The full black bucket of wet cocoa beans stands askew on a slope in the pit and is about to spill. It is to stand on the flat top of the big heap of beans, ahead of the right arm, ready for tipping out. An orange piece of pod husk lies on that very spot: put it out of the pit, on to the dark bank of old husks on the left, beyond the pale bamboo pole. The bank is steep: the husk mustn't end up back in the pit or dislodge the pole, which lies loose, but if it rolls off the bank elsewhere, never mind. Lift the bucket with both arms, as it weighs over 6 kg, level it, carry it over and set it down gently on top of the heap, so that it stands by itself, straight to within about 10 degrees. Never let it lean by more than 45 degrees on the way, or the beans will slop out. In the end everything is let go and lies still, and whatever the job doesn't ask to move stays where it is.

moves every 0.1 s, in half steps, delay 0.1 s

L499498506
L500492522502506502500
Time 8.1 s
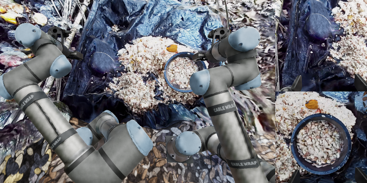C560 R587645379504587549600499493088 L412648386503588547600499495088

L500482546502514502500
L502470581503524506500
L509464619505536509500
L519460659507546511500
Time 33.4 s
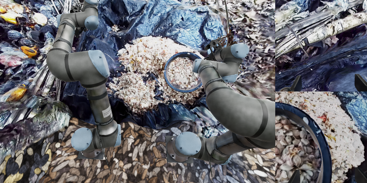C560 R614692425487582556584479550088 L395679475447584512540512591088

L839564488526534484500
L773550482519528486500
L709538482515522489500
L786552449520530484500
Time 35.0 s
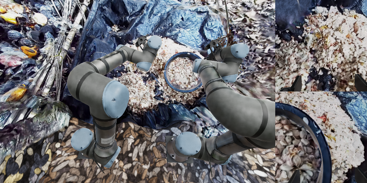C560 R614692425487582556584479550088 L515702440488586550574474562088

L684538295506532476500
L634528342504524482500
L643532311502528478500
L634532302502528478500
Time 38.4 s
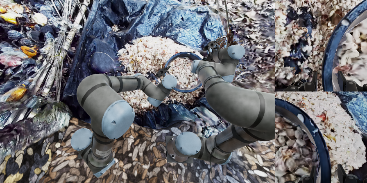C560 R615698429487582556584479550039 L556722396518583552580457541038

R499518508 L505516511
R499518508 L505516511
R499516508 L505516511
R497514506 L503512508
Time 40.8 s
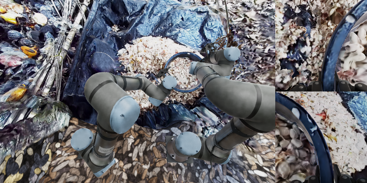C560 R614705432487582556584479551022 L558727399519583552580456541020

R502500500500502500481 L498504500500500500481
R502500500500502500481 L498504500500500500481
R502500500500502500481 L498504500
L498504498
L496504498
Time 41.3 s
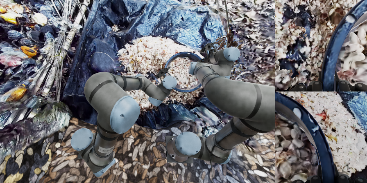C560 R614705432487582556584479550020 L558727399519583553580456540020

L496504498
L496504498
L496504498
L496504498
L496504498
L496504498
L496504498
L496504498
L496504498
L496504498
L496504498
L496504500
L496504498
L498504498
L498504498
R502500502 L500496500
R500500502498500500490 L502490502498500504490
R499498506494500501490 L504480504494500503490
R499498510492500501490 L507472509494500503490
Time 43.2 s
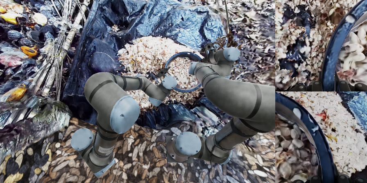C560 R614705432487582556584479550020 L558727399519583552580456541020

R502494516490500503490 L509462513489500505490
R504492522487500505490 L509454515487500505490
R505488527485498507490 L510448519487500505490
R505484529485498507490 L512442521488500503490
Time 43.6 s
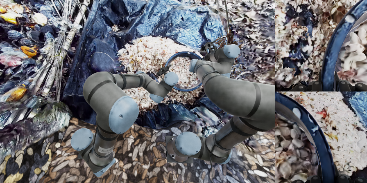C560 R615706433487584552584482551020 L558726400516586548582461543020

R505480531485498507490 L514438523488500503490
R505478533487498507490 L514436525488500501490
R500500500500500500490 L500500500500500500490
R500500500500500500490 L500500500
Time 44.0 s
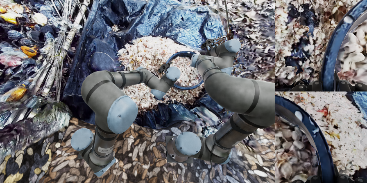C560 R615706436485587547585487552020 L558723401514589543582465545020

R495500489 L499512494
R493500489 L497520490
R493500491 L496528483
R495500493 L497526486
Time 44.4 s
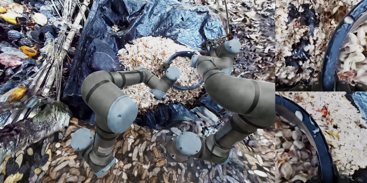C560 R615706435485587548585486552020 L558724401514589544582465545020

R496500496 L497522488
L499518490
L499518492
L499516492
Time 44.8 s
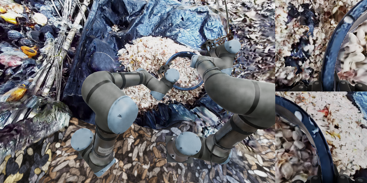C560 R615706435484587547584487552020 L558724400515588545582463544020

L499516494
L499514494
R502502500 L499512494
L500510496
R502502504496500502490 L500506498494500503490
R501502506 L502502500494500503490
R503502508494500501490 L504496502492500503490
R503502510494500503490 L506492505492500503490
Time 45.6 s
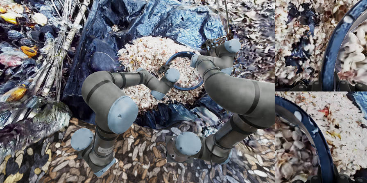C560 R615706435484587547584488552020 L558724400514589544582464545020

R505502513494500503490 L507488507492500503490
R505500513492500503490 L507486509492500503490
R507500515492500503490 L507484511492500503490
R507500515490500503490 L509482513490500503490
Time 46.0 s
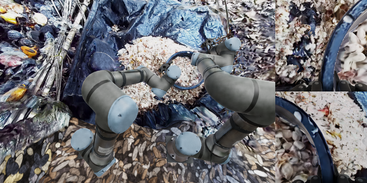C560 R615706436483588544585490552019 L559723401513590541583467546021

R506500517489500505490 L509480513489500505490
R506498519489500505490 L509480515489500505490
R506498519491500505490 L509478515490502503490
R506496519491500505490 L509478515492502503490
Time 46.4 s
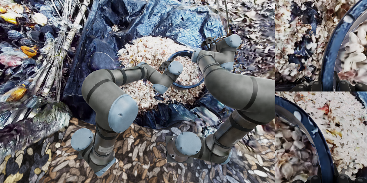C560 R616707438482590540585494553019 L559722402511592537583471547021

R506496521491500505490 L509478515492502503490
R506494521491500505490 L511476515492500503490
R506494521491500505490 L511476515492500503490
R506492521491500505490 L511476515492500503490
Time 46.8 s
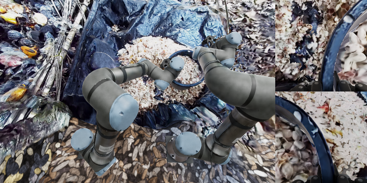C560 R617707440480591536585498552019 L560720404509594533584475548021

R506492521493500505490 L511474515492500503490
R506490521493498505490 L510474517492500503490
R506490521494498503490 L510472517492500503490
R506488523494498503490 L510472517492500501490
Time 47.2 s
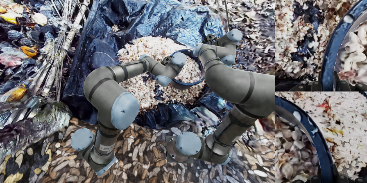C560 R618708442479592532585502552019 L560718405507595529584479549021

R504488522494500503490 L510472519492500501490
R504488522494500503490 L510472519492500501490
R504488520493500505490 L510472519494500501490
R504486520493500505490 L510472519494500501490
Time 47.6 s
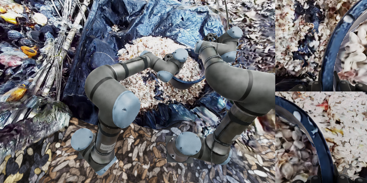C560 R619708444477593529585504553019 L561716406506597525585482550021

R504486520493500505490 L510472519494500501490
R504486518496500504490 L510472519494500501490
R504484518496500504490 L510472519494500501490
R504482518496500504490 L510472519
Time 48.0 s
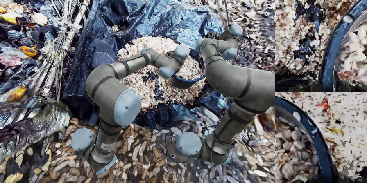C560 R619708446476594525585508552019 L562714408504598522585485551021

R502480518 L510470519496500502490
R502478516496498504490 L510470519496500502490
R502476516 L508468519
R502474516498498504490 L508468519498500502490
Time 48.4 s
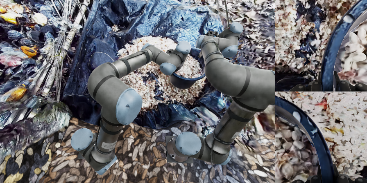C560 R620708447475594522585510552020 L562712409503598518585488551021

R501474514 L508466517
R501472514 L509466515498500500490
R499472512500500504490 L509464513
R499470512 L509464511
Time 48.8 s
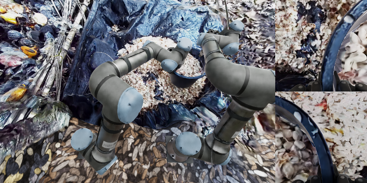C560 R621707448474594520585512552020 L563710410501599517585490552021

R499468510 L509462511498500498490
R497468510500500502490 L509462509
R497466508 L507462509
R497466508 L507462509
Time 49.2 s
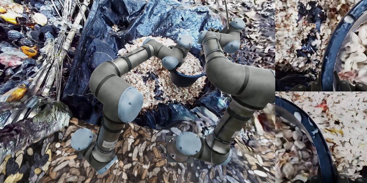C560 R621705449473594519585513552020 L563707411501599515585491552021

R497464508 L507462507
R497464508 L507460507
R495462506 L507460507
R495462506 L508458505
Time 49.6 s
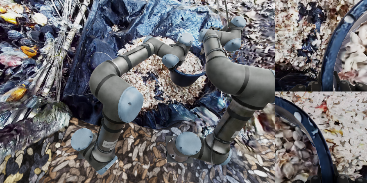C560 R621702449473595519585514551020 L563705411501599514585492552021

R495460506 L508458505
R495458506 L508456505
R496456504 L508454505
R496454504 L506454505
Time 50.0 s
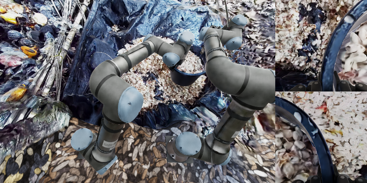C560 R621700449473595518585514551020 L563703411501599514585492552021

R496456504 L506456505
R496458504 L506456505
R496464504 L506462505
R496470504 L508468505
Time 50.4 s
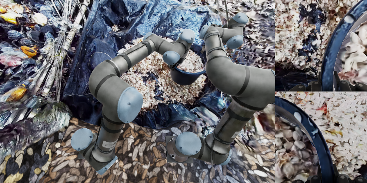C560 R621698449473595518585514551020 L563700411501599514585492552021

R496474504 L508472505
R496476504 L508474505
R496478504 L508476505
R496478504 L506476505
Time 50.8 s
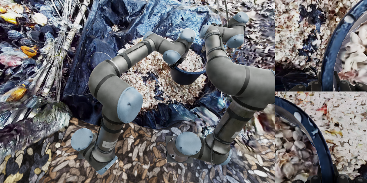C560 R621697449473595518585514551020 L563699412501599514585492552021

R496478504 L506478505
R496478504 L506478505
R496478504 L508478505
R496478504 L508478505
R496480504 L508478505
R496480504 L508478505
R496480504 L506478505
R496480504 L506478505
R493476507 L505476509
R493474509 L505472513504502496490
R491472513 L504470517505502494490
R490470517504500498490 L502468520505502494490
R488472517 L502468522505502492490
R488474519 L502468522505502492490
R488474521502502498490 L501466526505502492490
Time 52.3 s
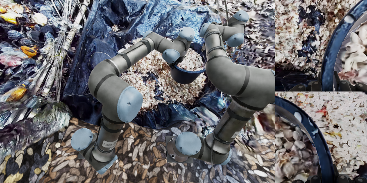C560 R621695451474595519585513551020 L563698413501599514585491551021

R488472523 L501462528505504492490
R488470523 L501460530505504494490
R488470525 L499458532505504494490
R486470525502502502490 L499458530504504496490
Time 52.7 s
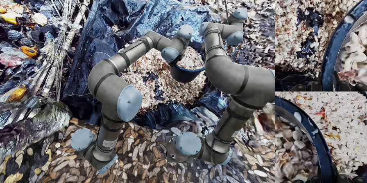C560 R620693453475595519586512550020 L562696416503599514586490551021

R486470525 L499462532
R486470525 L499464532
R486470525 L499466532
R486472523 L499468528
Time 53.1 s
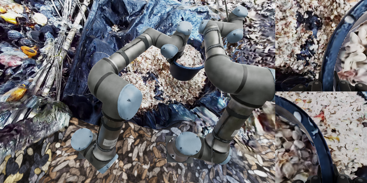C560 R620692455475595519586512549020 L561694419503599515586490549021

R486474521502502502490 L500470526
R484478525 L497472530502502498490
R481480530 L497474536
R480482536502502502490 L494476544502504498490
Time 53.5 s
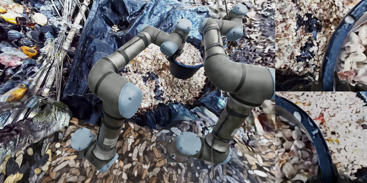C560 R619690458475595519587513549020 L560692422503599514587490549021

R478482540 L491478547
R478482536502502502490 L494478544
R478482536 L492480545502504496490
R478482536502502502490 L492480545502504496490
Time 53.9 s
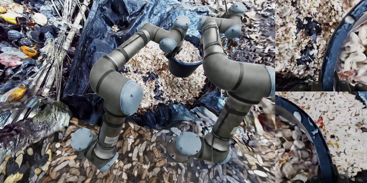C560 R618690462475595520587513547020 L558691426503599514587491548021

R476484538502504502490 L491482547502504496490
R476484540 L489482549504504496490
R474484542 L489482549504504496490
R474484542502502502490 L489482551504504496490
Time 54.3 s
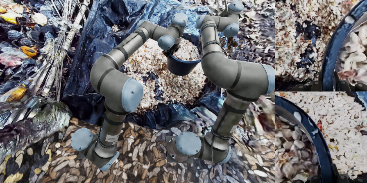C560 R616690466475595520588513546020 L556691431503599514588491547021

R474484542502502502490 L489482551504506496490
R474482542 L489480549502506496490
R474482542504504502490 L489480549502506496490
R474482542 L489480549502504496490
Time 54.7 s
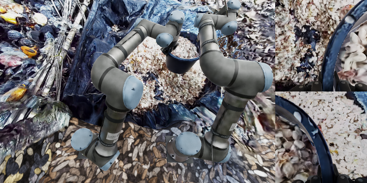C560 R614690470476595520588513545020 L553691437504599514589491545021

R474482542 L489482549
R474482542 L489482549504504498490
R474482542502502502490 L489482549504504498490
R474482542 L489482551504504498490
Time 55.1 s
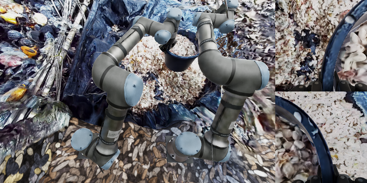C560 R613690475476595521589513543020 L551691442504599513589491544021

R472482542502504502490 L489482551504504496490
R472482542 L489482551504504496490
R472482542 L489482549504504496490
R472482542 L489482549502504496490
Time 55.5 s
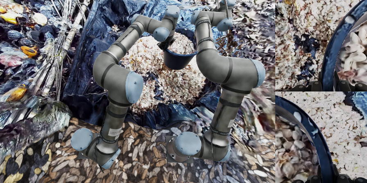C560 R611690479476595521590514542020 L549691448504599514590491543021

R472482542504502500490 L489482549502506496490
R472482542 L489482549502506496490
R472482542504504500490 L489482549504506496490
R472482542 L491482549504504496490
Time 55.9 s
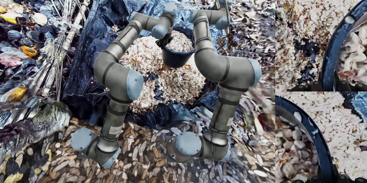C560 R609690484476595521590513540020 L546691454504599513591491541021

R472482542 L491482549504504498490
R472482542502502502490 L491482549504504498490
R472482540 L491482547504504498490
R472482538502502504490 L492482545504504498490
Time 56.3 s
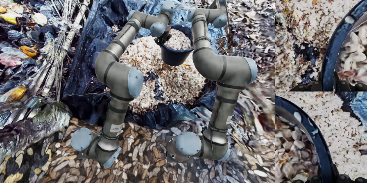C560 R607690488477595522591513539020 L544691459504599513591491540021

R474482536 L494482542504504498490
R475482534 L496482540504504498490
R475482532504502504490 L497480536
R477482530504502504490 L497480534
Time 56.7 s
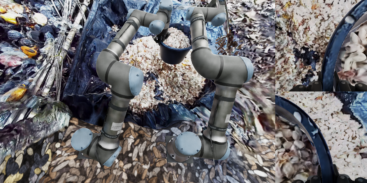C560 R606690492477595522592514538020 L542691464504599513592491538021

R477482528504502504490 L497480532
R477482526 L499480532504504498490
R477482526 L499480530504504498490
R478480524 L499482528504504498490
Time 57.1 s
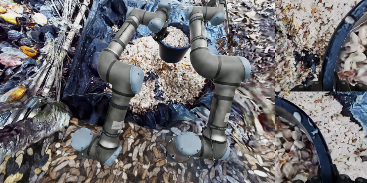C560 R605690495477595522592514536020 L541691468504599513592491538021

R478482524504500502490 L499482528
R478482524 L500484526
R478484522 L502484524
R478486520 L502486520
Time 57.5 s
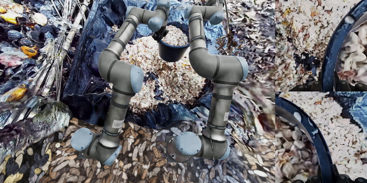C560 R604690498477595523592514536020 L540691471504599514593492537021

R480488518 L504488518
R480488516 L504490517
R480490516 L505492515
R481492514 L505492513
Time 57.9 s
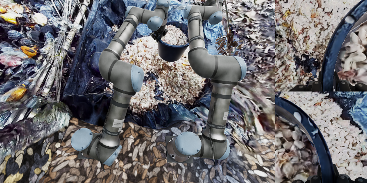C560 R603691500477595523592514535020 L539691473503599513593492537021

R481494512 L507496511
R483496508 L507496509
R485496509506498503490 L509498507
R485494507506498503490 L510494505
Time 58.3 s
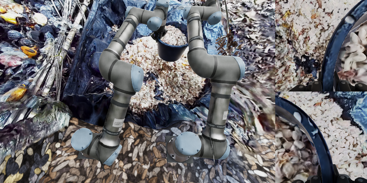C560 R603692501477594523592514535020 L539693474503599513593492537021

R485496505 L508496503
R486490503 L508494503
R486486503 L508494503
R488484503 L508492503
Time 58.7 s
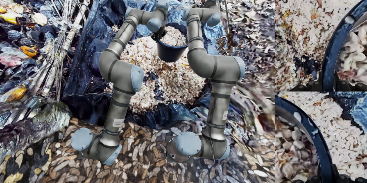C560 R602695501476594523592514536020 L538695474503599513593492537020

R488482503 L508490503
R490484501 L508490501
R490484501 L510490501
R490486501 L510492501
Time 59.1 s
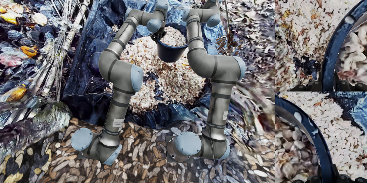C560 R602696501476594524592514536020 L538695474503599514593492537020

R492488501 L508492501
R492490501 L508494501
R494490499 L508496501
R494492499 L506498501
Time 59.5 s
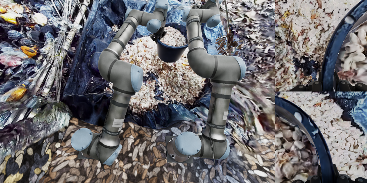C560 R602696501476594524592514536020 L538695474504599514593491537020

R496494500 L506500499
R496496500 L506502499
R496498500 L506504499
R498500498 L504504498
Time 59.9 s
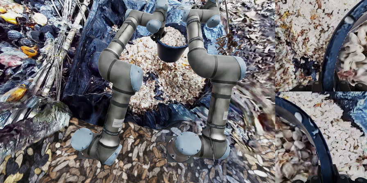C560 R602696502476594525592514536020 L538695474504599515593491536020

L504504498
L504504498
L504504498
L504504498
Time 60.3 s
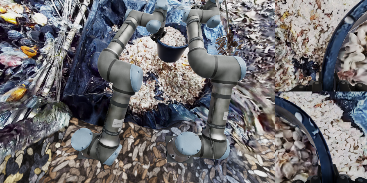C560 R602696502476594525592514536020 L538695474504599515593490536020

L504504498
L504504498
L504504498
L504504498
L504504498
L504504498
L504504498
L504504498
L504504498
L504504498
R500492500 L504498500
R502488500 L504494502502502500490
R502486500500500502514 L504492502502502500514
R502484500500500502507 L504490502502502500507
R502478500500500502507 L504484500502502500507
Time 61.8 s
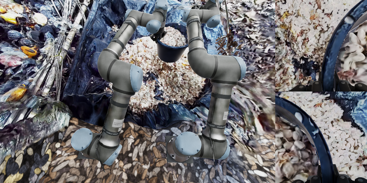C560 R602696501476594524592514536020 L538695474504599515593490536020

R504472500500500500507 L504480500502500500507
R506466497 L502470496
R508462497 L503462494
R511464495 L503460494
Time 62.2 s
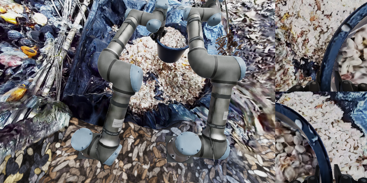C560 R602692502475594525592515537026 L538694475504599516593490536027

R511460495 L501456494
R511458495 L501454494
R511454493 L501450494
R511452493 L499448492
